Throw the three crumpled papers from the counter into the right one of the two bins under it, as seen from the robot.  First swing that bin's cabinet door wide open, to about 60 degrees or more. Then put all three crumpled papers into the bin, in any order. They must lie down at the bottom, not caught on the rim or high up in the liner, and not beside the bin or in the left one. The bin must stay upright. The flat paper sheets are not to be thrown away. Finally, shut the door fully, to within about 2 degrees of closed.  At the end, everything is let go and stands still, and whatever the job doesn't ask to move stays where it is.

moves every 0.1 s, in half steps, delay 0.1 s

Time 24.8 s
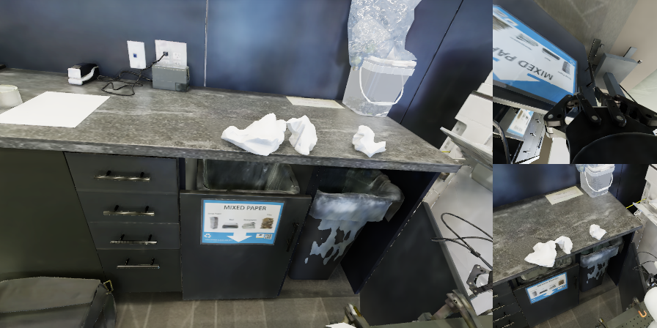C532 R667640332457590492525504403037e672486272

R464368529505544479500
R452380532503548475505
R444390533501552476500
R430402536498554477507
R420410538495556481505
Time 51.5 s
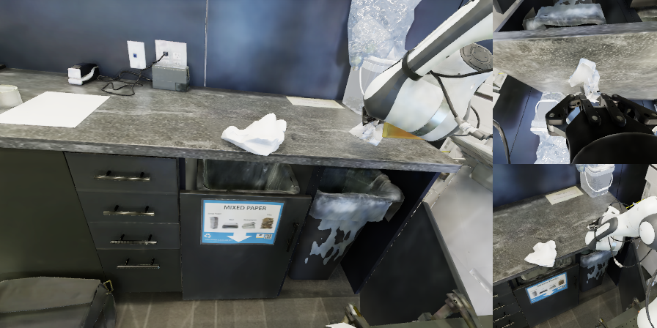C532 R609563430503568574400505500027e608455303

R500504504
R500504506
R498502507
R498502507
R498502507
R500502506
R500502506
R508502477500508504490
R519500450498514507490
R525496421499518509490
R521490423501516508490
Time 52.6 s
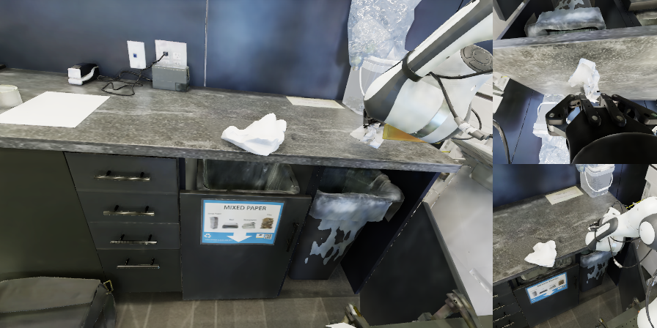C532 R610566427505569572400502504027e608454302

R525482411501518508490
R526478402502520510490
R526478391502520510490
R519478407503516507490
R523486405503516507490
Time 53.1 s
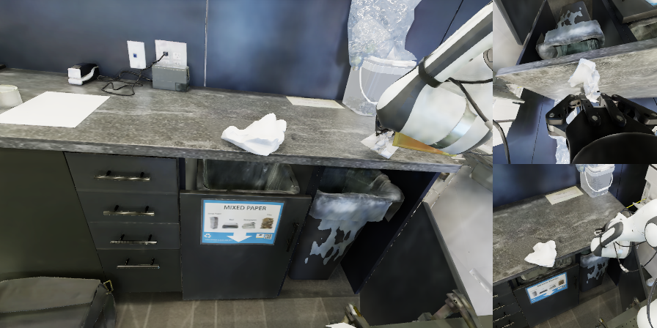C532 R616566413509570570401497516027e608450296

R524494402502516510490
R528500397502516510490
R524498413503512507490
R525512421501510508490
R525526428502508510490
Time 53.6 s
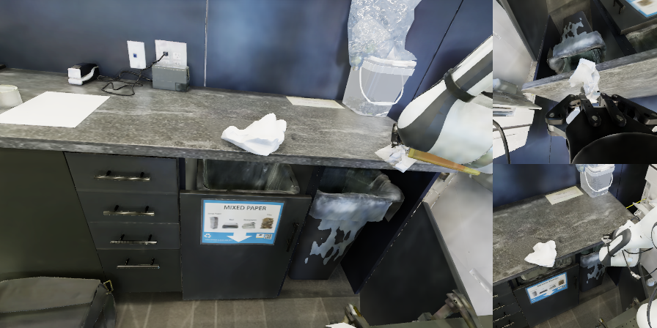C532 R621568399512572568403492525027e609447290

R530540428503508512490
R522532442504506509490
R522548457502504510490
R519560471502500510490
R523574476503498512490
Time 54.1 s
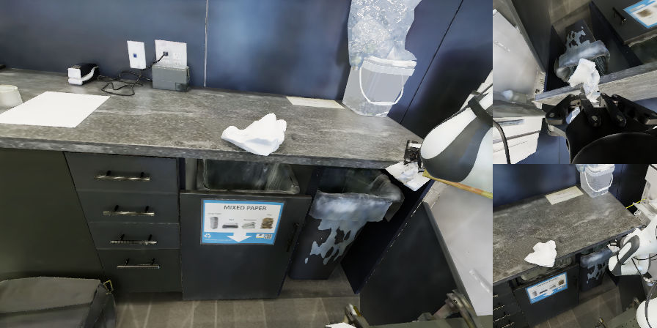C532 R627578389510574566405488528027e615450292

R519562484504498509490
R520568496506496509490
R518570514507494508490
R518578525511490506490
R517564526510490505490
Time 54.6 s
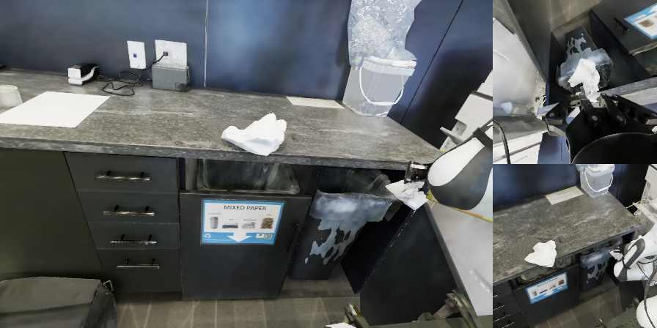C532 R631590387506575566405485527027e625457300

R513564540514488503490
R509562557520486503490
R508564570524482501490
R506552558522486502490
R503548568524486501490
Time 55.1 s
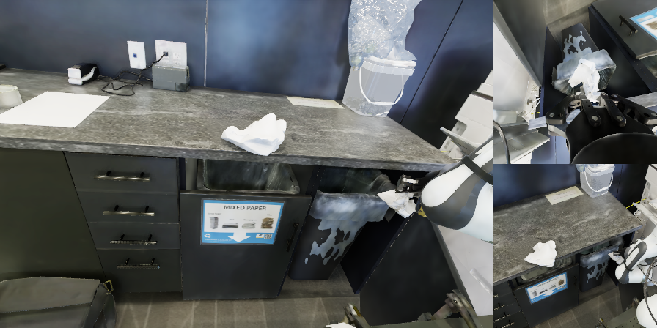C532 R633603394500571570403483518027e636472310

R498540578528484500490
R495538590532482498490
R497528574527486498490
R495526579530488499490
R490522585532488500490
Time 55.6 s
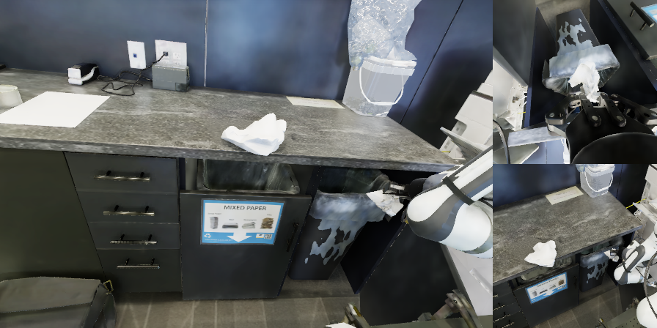C532 R633612406495563577402483507027e644489317

R486522596535486501490
R488516580531490503490e543606507
R483512584533494507490e540614504
R477504590536498510490
R477500601539500511490
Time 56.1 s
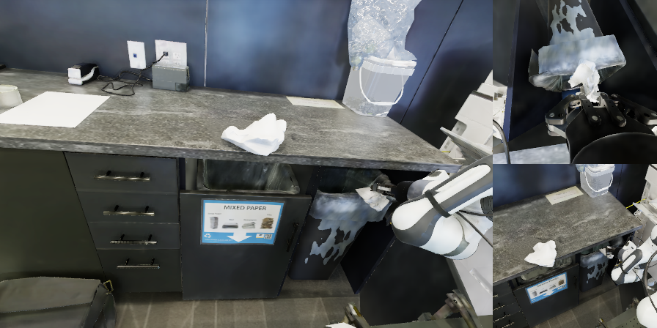C532 R630618421489552585402483498027e647507320

R485496583534502510490
R482490585534506515490e519618493
R479484588535510518490e510620494
R477478589536514520490
R488478573532514515490
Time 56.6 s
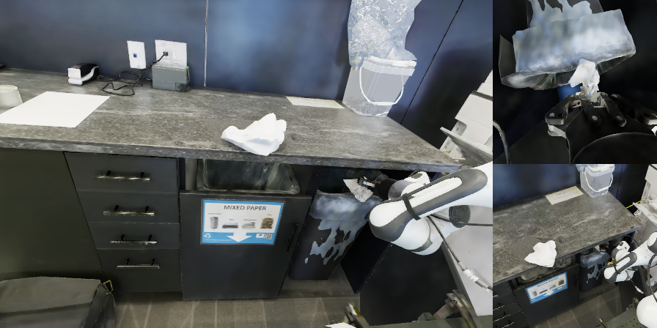C532 R625620434487540591403476497027e648522322

R493478563529514514490
R493476554527512513490e489584494
R492472550527510513490e487574494
R494470545524510512490
R498472537521510511490
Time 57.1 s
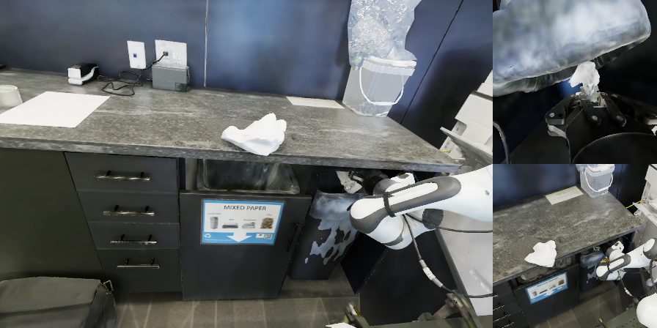C532 R621620443490530595405469500027e645536322

R500472532521508509490
R499470530520508507490
R498468529518508508490
R498468527519508510490
R499468524517508511490
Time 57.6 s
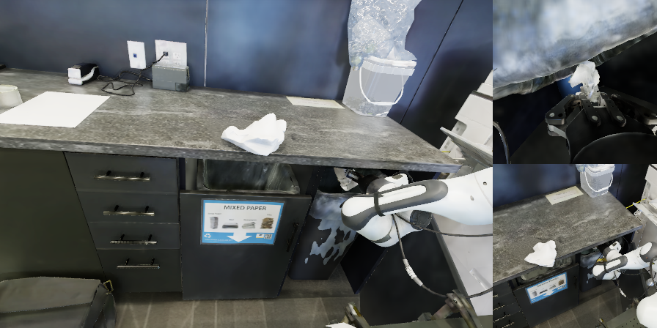C532 R620620447492527596406467501027e642541323

R503468518516506509540
R504470511514504508540
R506470509514504508540
R507468506513504506540
R505468507511504506540
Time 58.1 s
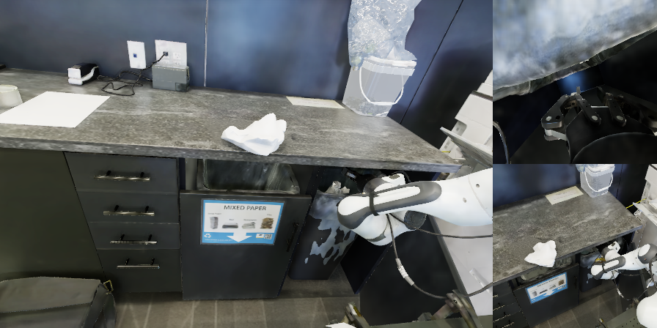C532 R620619449493523597406465502060e641544323

R504476505509502505533
R501484504506502504523
R502492499503500503513
hold
hold
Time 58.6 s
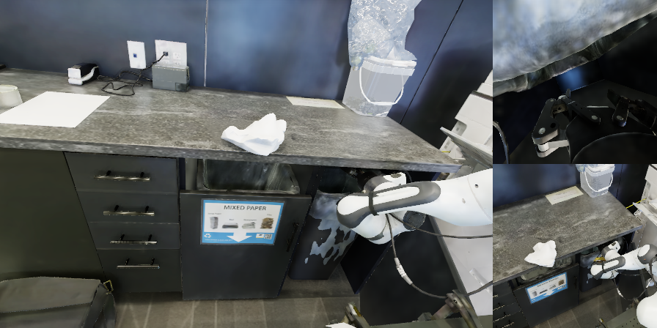C532 R620616450493519598407463501088e640544323

R504502499
hold
hold
hold
hold
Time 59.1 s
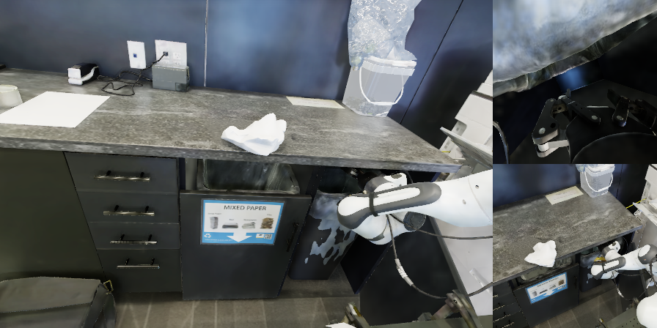C532 R620616449494519598407463501088e641544322

hold
hold
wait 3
R495500470497490497500
R489498440493482494500
R489496412488474492500
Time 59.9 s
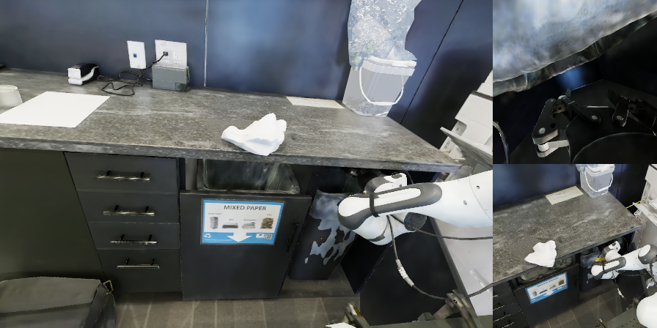C532 R619616448491519598407463498088e643543321

R495494422489478494500
R494486414486476492500
R486480409483472494500
R475476398480468493500e571398461
R481482419481476495500e561416463
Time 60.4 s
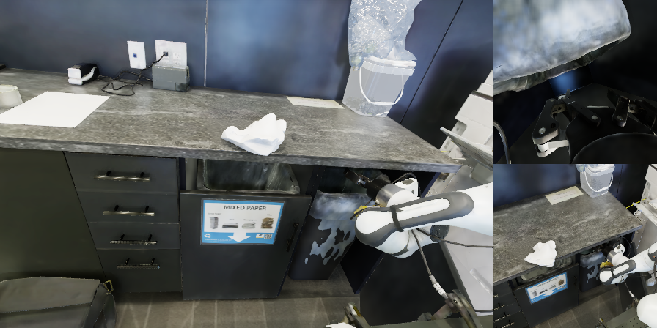C532 R616615433476524594407466485088e653535316

R478480416476478494500
R468476412473476496500
R452470405470472495500
R464474424474478495500e536402465
R467470421473480496500e529392465
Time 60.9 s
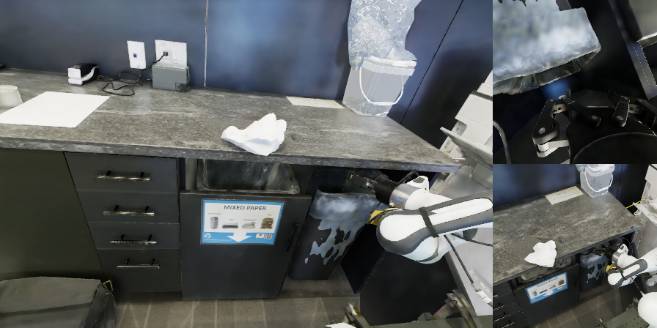C532 R611612422466533588409463478088e660524311

R463468418471482496500
R453464409466480496500
R464472426472484494500
R463466428470488495500
R459464428470490495500
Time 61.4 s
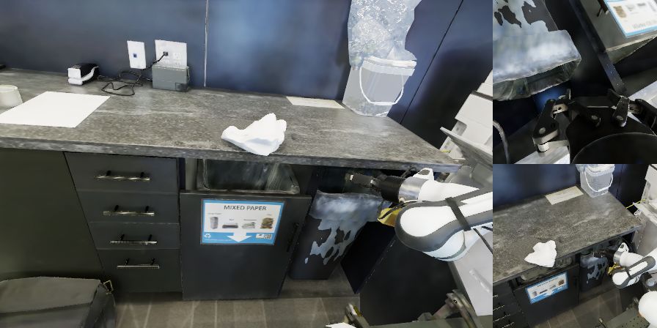C532 R603607411457543579412460474088e663510306

R451458425466490496500
R465466438473494496500
R455454434470496495500
R440444429466496494500
R415430426466498496500
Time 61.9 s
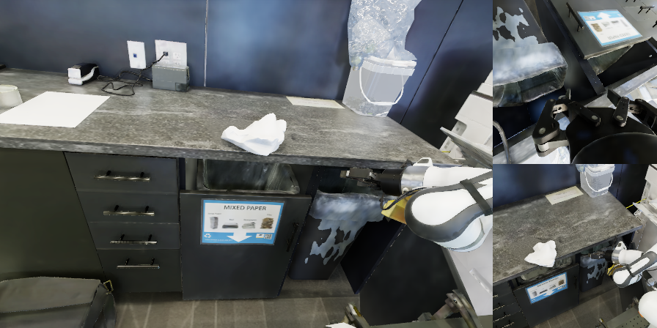C532 R591599403452552570415454475088e658493305

R403420428466500494500
R399418434467504493500
R399416441469506493500
R402418446472510494500
R406420451474512495500
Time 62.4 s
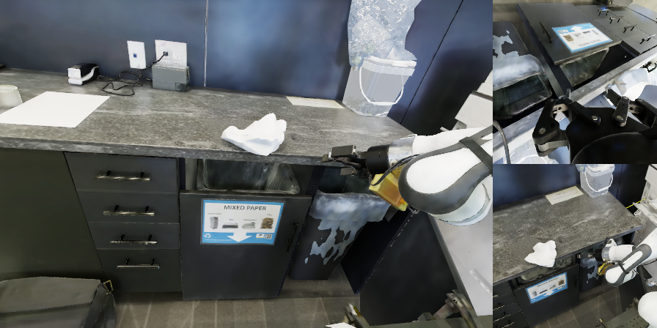C532 R565581394448560560418445483088e642471304

R408424452475516497500
R410426456476520499500
R423438462478522500500
R433448466483524500500
R446460472485524500500
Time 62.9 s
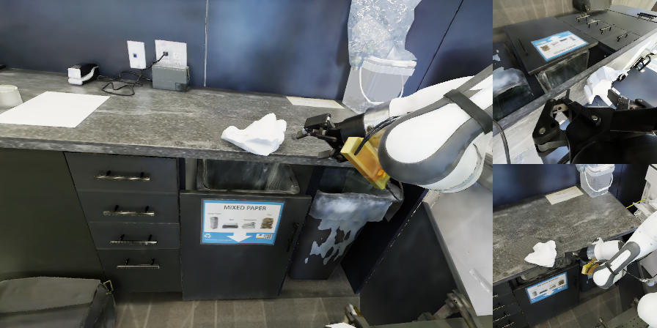C532 R544567387448563557422438497088e625456299

R469474480489520498500
R477478485491518499500
R483482489491518499500
R484486491493518498500
R484488491493516498500
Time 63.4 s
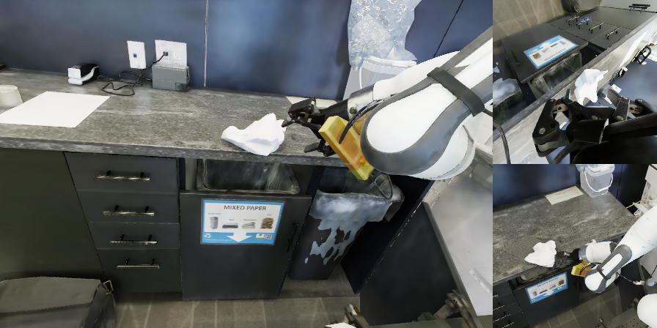C532 R536562385449564558424435505088e616451295

R488488492495514498500
R494488496497512497500
R499490498497512497500
R499492498497512497500
R497492499497512497500
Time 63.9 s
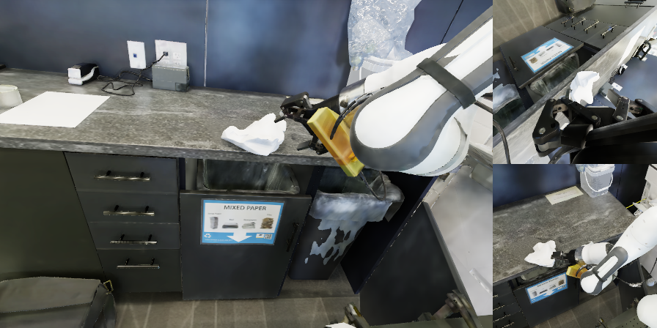C532 R532560384449564558427433510088e612449293

R497490497497512497500
R500492500499510496500
R505494502500508494500
R510496503500508494500
R512496504500508494500
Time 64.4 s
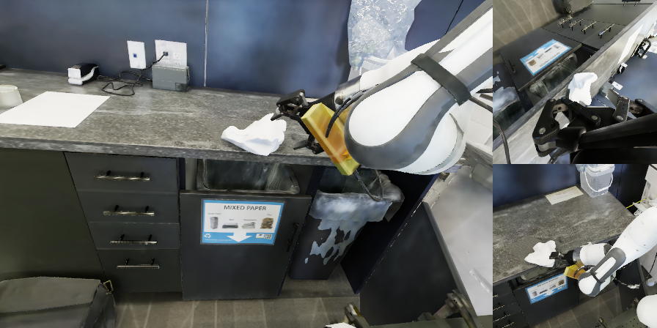C532 R530560383450564558427432512088e609449292

R512498504500508494500
R512498504500506494500
R510498503500504496500
R509498501
R506502500
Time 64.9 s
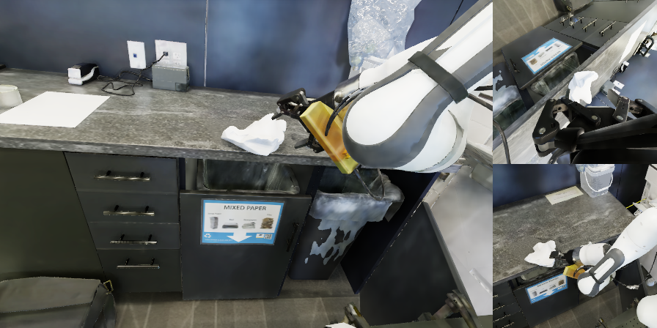C532 R531559383452564560427433513088e607448291

R504504499
R501504497
R502504499
hold
hold
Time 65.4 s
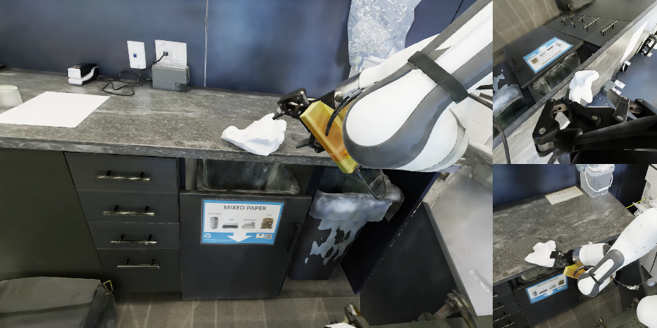C532 R532559383453565560426434514088e606448291

hold
R486522518
R471542535
R455554550
R447554555
R450556558
R460552552
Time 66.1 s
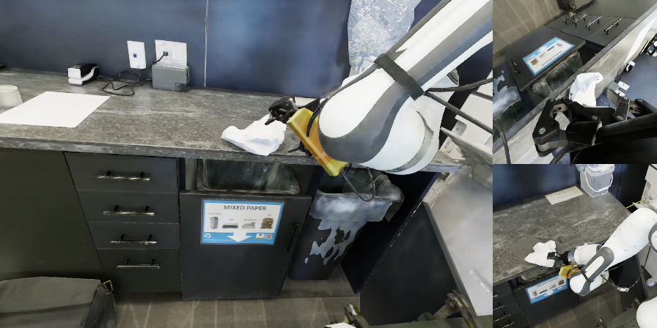C532 R526567389454566559426435515088e603453300

R469546547
R478536537
R481528529
R487520522
R489516517
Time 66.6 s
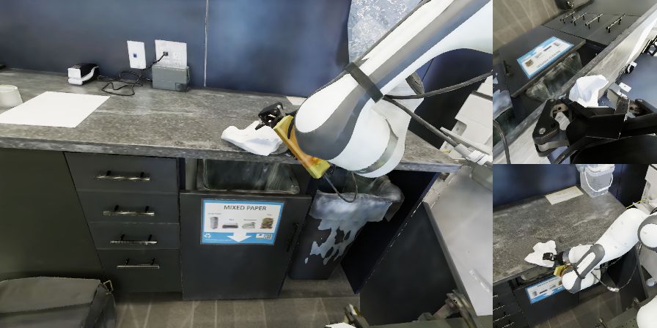C532 R523572394453566558426434515088e603458308

R492512514
R494512513
R495510510504500499460
R497510510504500499460
R497510508504500499460
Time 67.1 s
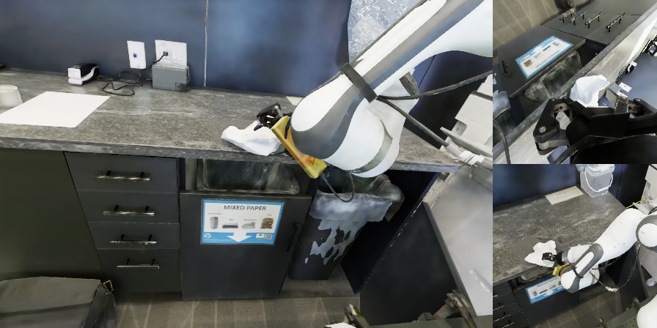C532 R522572394453566559427434516074e602459309

R497510508504500499460
R498510507504500500460
R498508505503500501460
R500506504503500501460
R499502503500500500460
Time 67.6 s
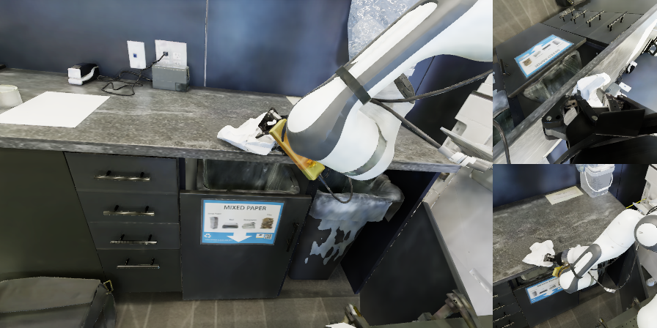C532 R522573395453565560426434514044e602461311

R499498503500500500460
hold
hold
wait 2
R501456497
R501414497
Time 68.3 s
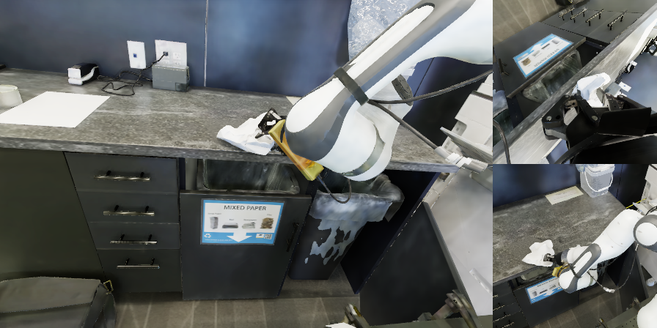C532 R521572396453564560427433513044e602460309

R502418495
R507440491
R513474484494500496490
R514496480493500498490
R513504478493500498490
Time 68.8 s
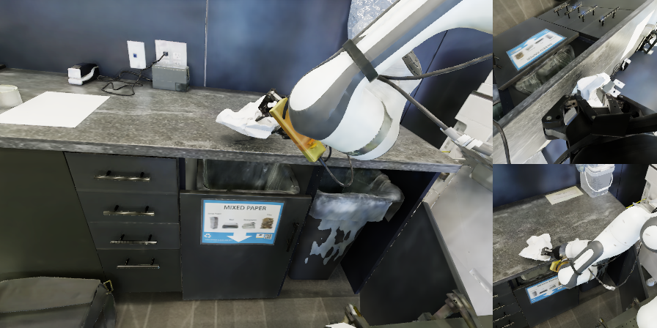C532 R521562398453563561427433512044e602455304

R512504480493500498490
R509500486
R505496490
R502494493
R499496496
